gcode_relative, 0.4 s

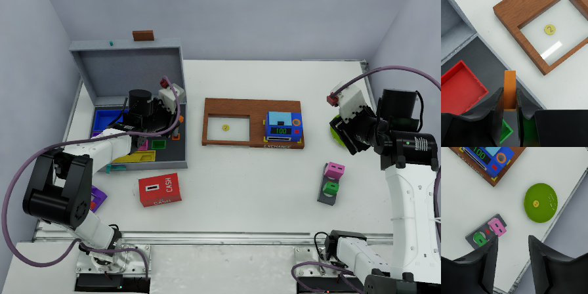R 263 -309 296, 69 20 -69, 57 -75 35, 36. L 398 152 134, 67 -52 -53, -62 -78 -1, 14. Camera -166 6 976, 49 0 -87, 1 -100 0

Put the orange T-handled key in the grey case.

T1 G91 G1 X0.0 Y0.0 Z0.0 A0.0 B0.0 C0.0 S37.0
T2 G91 G1 X-0.2 Y-0.1 Z-0.2 A0.0 B0.0 C0.0 S0.0
